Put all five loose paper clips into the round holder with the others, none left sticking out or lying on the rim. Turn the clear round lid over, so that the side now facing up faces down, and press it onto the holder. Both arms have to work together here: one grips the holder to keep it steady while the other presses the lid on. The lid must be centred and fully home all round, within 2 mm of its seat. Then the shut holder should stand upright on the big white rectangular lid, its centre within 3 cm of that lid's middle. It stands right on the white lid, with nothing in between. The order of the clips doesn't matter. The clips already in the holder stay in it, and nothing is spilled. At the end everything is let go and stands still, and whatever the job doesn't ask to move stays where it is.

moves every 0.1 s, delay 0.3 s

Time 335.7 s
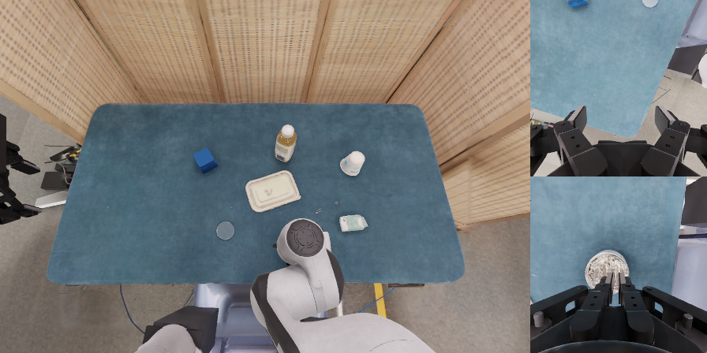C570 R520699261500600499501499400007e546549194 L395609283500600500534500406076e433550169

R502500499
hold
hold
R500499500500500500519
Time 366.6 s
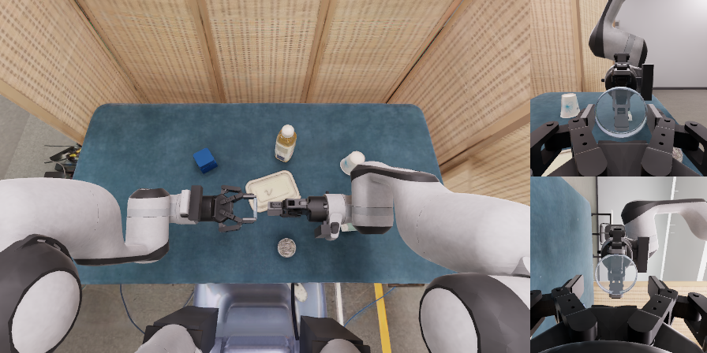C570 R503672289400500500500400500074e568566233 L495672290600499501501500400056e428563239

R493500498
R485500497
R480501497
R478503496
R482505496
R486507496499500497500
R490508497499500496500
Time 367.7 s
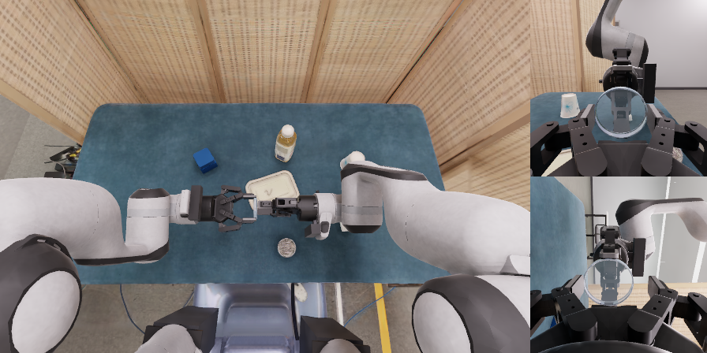C570 R496670289400497499503400500074e566566234 L495672290600499501501500400056e428563239

R495508497500500496500
R496507497500500496500
R498504498
hold
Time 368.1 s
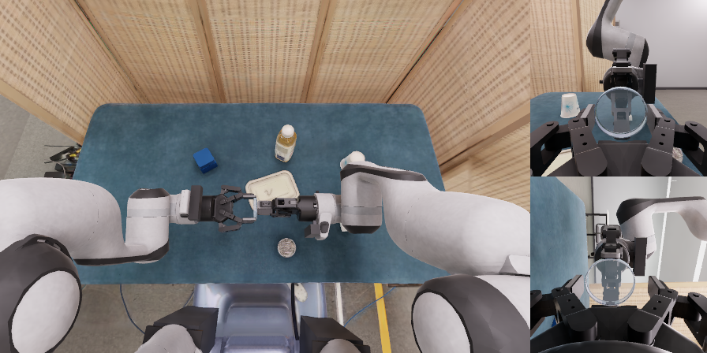C570 R495671289400498499502400500074e566566234 L495672290600500501501500400056e428563239

R502498500
R503497500
R503497500
R503497500
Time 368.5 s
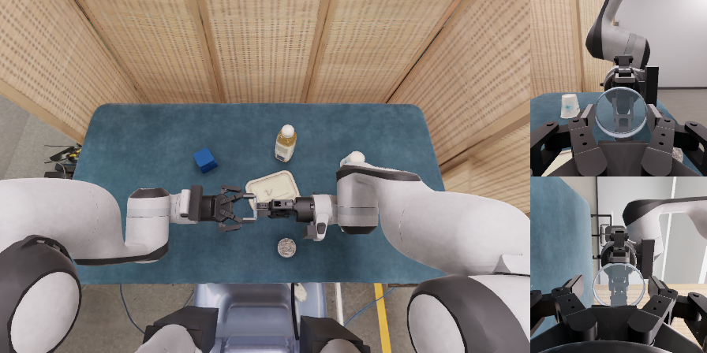C570 R494673288400500499500400501074e565566234 L495671290600500501501500400056e428563239

R502498500
R502499500
hold
hold
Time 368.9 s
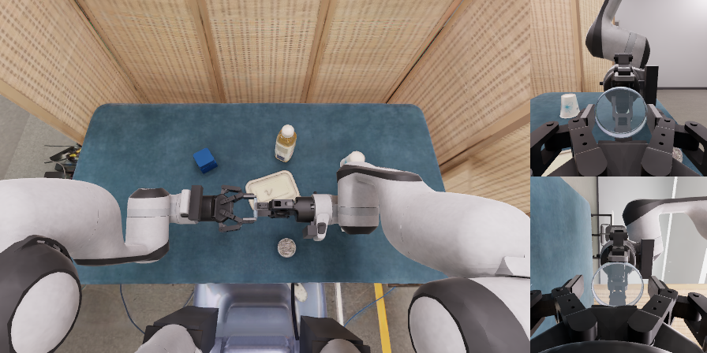C570 R494672288400500499500400500074e565566233 L495671290600500501501500400056e428563239

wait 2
R501500499
R503500499
R503500499
R502500499
R502499499
hold
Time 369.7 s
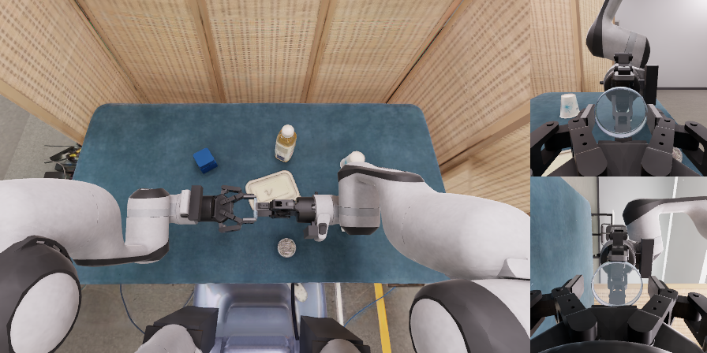C570 R495672288400501500499400500074e565566233 L495671290600500501501499400056e428563239

hold
hold
hold
R500499498
R500499498
R500499498
R500499498
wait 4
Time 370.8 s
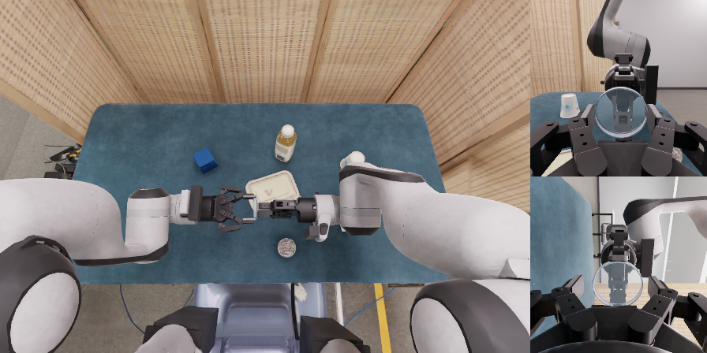C570 R495672288400501500499400500074e565566233 L495671290600500501501499400056e428563239

R499499500500500501460
R499499500500500501460
R499500500500500501460
R500500501500500500460
R499500500500500500460
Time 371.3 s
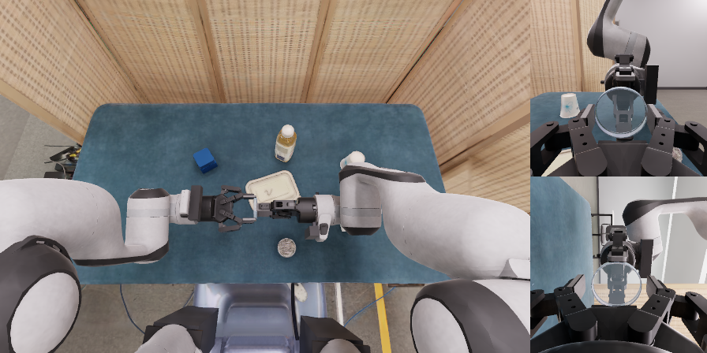C570 R495672288400501499499400500066e565566233 L495671290600500501501499400056e428563239

R499500500500500500460
R499500501500500500460
hold
hold
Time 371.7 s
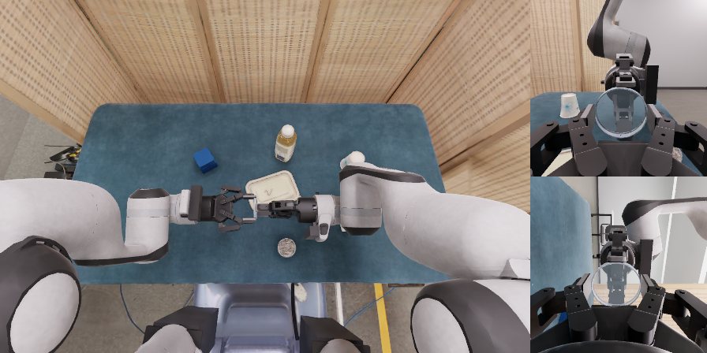C570 R495672288400500499500400500056e565566233 L495671290600500501501499400056e428563239

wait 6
L500500500500500500524
L500500500500500500524
L500500500500500500524
L500500500500500500518
R502501502 L500500500500500500509
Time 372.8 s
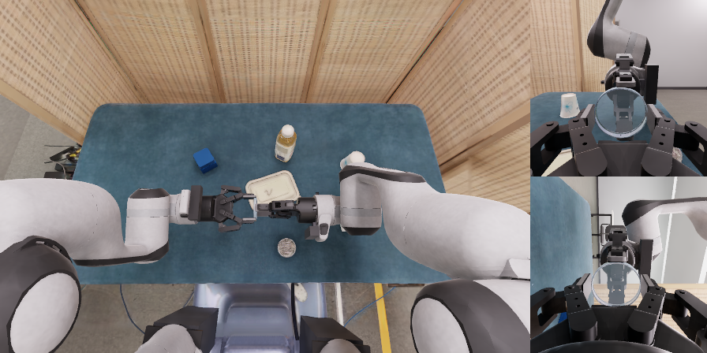C570 R495672288400500499500400500056e565566233 L495671290600500501501499400059e428563239

R503501502
R503502502
R502502502
R502502501
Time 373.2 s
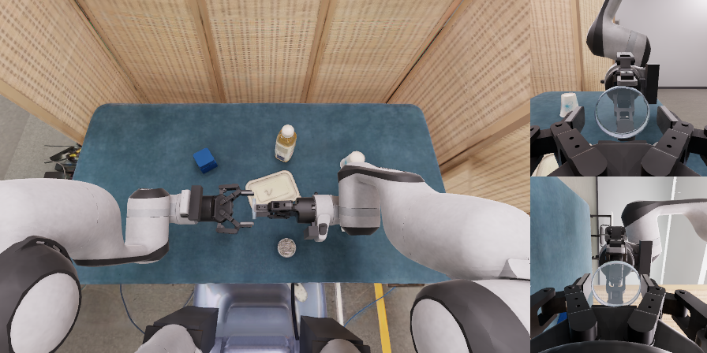C570 R495672287400500499500400500056e565566233 L495672290600500501501499400080e428563239

hold
hold
hold
hold
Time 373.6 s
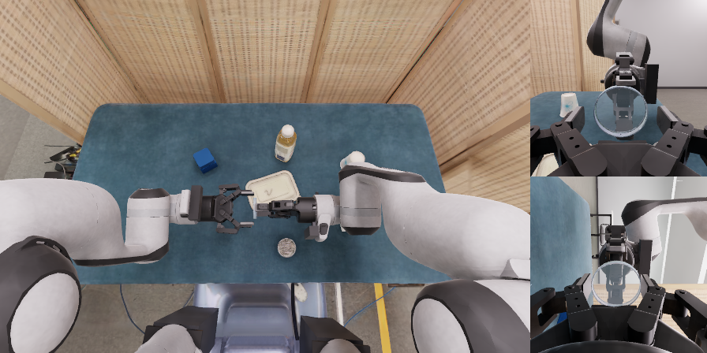C570 R495672288400500499500400500056e565566233 L495672290600500501501499400080e428563239

hold
R508501500
R516501500
R526501498506494494490
R532500496512487489490
R534498494519480483490
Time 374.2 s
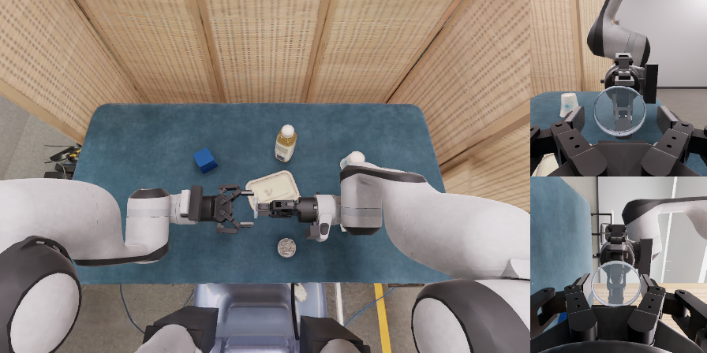C570 R496672288400501500499400500056e566566233 L495672290600500501501499400080e428563239

R533496494523477478490
R531497491525475475490
R529498489527475473490
R525499483527474473490
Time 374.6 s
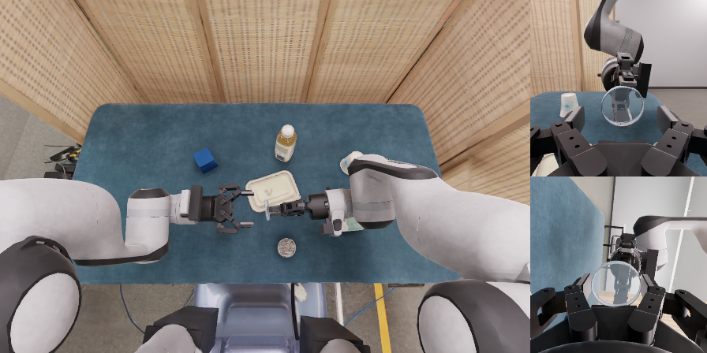C570 R505674287401512488490401488056e566564231 L495672290600500501501499400080e428563239

R522500478528474473490
R517500473528474473490
R514501468528474474490
R510502463528475474490
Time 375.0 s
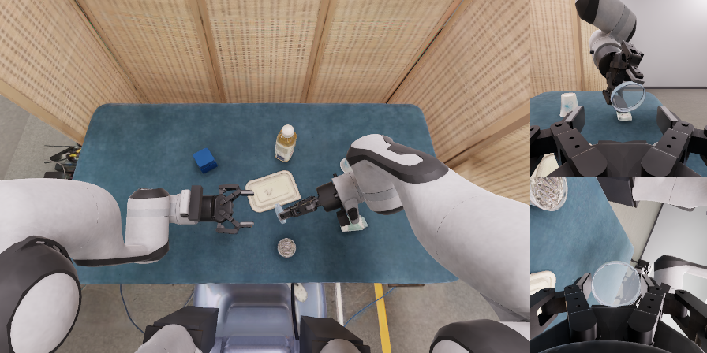C570 R515674284414541470473413459056e564559223 L495672290600500501501499400080e428563239

R507504460528475474490
R506509461528474473490 L499503493500500501500
R506513463529474473490 L498507487500500503500
R507519468529474473490 L497516470500500506500
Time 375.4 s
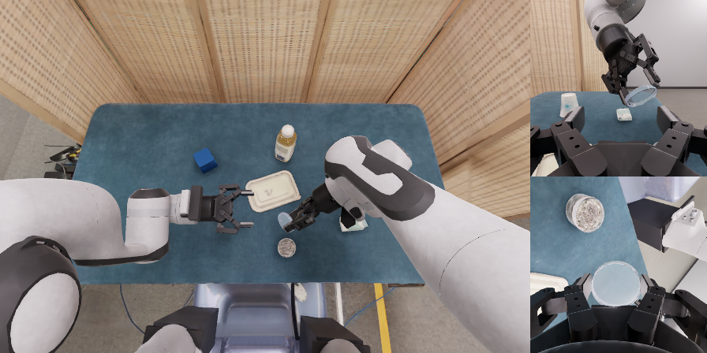C570 R519674278436569465468435431056e558552210 L495672290600500501501499400080e428563239

R508522473529474474490 L495523455501501510500
R509524479527475475490 L497531444502501512500
R509525484526476476490 L499535440502501514500
R508525489522481480490 L507541448502501514500
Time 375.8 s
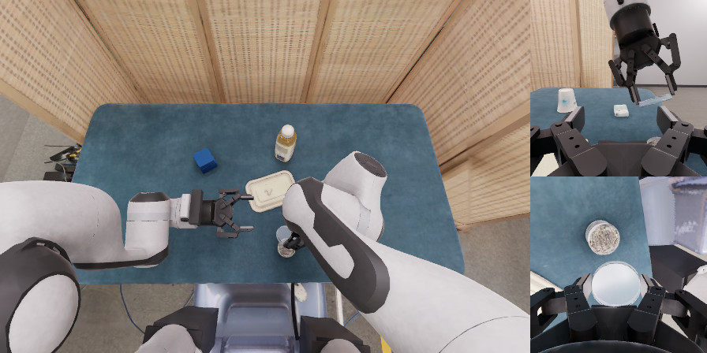C570 R519679270466590474476465410056e553548194 L495675286600503501501498400080e429562238

R506525491519484484490 L515544460503500513500
R505526494512490490490 L522542477503499511500
R505528496507495494490 L527542488502500510500
R504525499504499497490 L526538496502500508500
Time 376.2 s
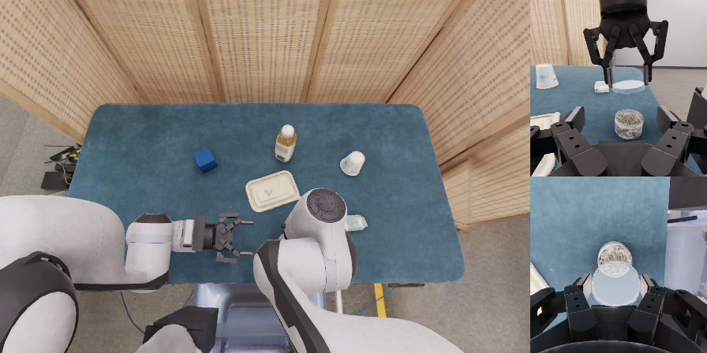C570 R520688266493599491495491401056e550548187 L495687269599517500500497400080e431561236

R503522502 L523535500502500506500
R501515503 L517527504501499504500
R500509502 L513522506
R499504502 L509516507
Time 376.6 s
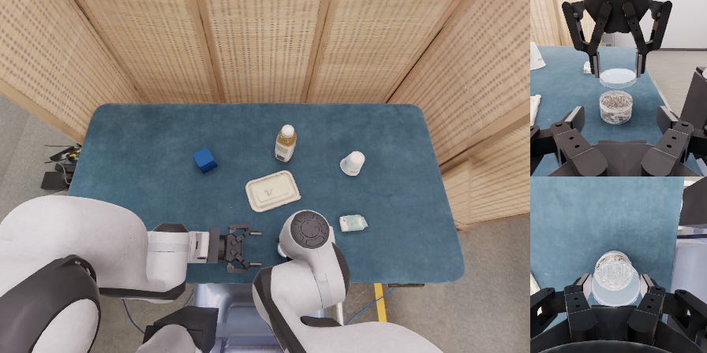C570 R521694264500600498501498400056e549548190 L501697263596528499500499400080e435562238

R499501503 L506512507
R499500503 L505510506
R499500503 L505508506
R499501502 L505508506
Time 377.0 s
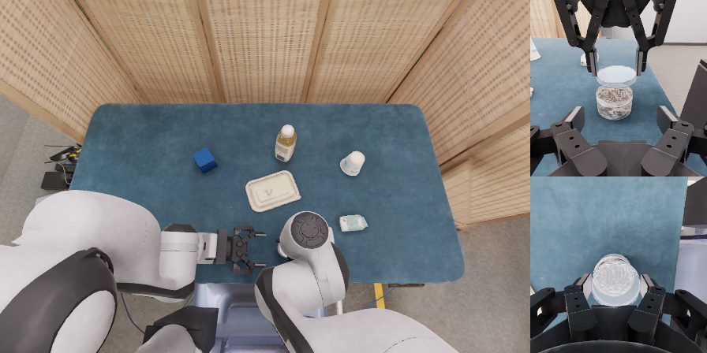C570 R522697264500600498500498400056e549548194 L504701263595531499500498400080e437564241

L505507505
L504507504
L503505502
L501503502
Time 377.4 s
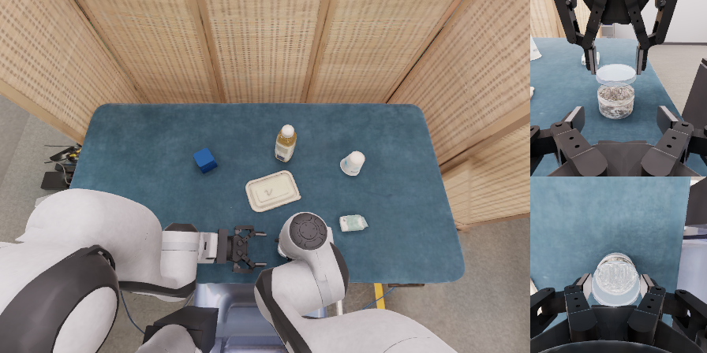C570 R521697264500600500500500400056e549548194 L504702263595531500500499400080e438565242

hold
hold
hold
L499498500
